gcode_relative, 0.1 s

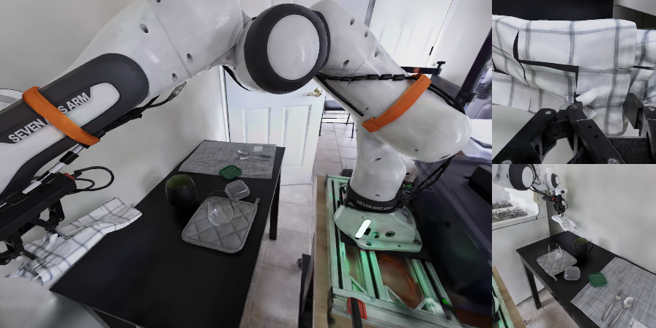R 686 388 174, 12 -9 -99, 3 100 -8, 47. Camera 182 502 533, 28 -79 -54, -95 -31 -4

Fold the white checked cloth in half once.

G91 G1 X0.0 Y0.1 Z-0.4 A-0.1 B0.0 C-0.1 S8.4
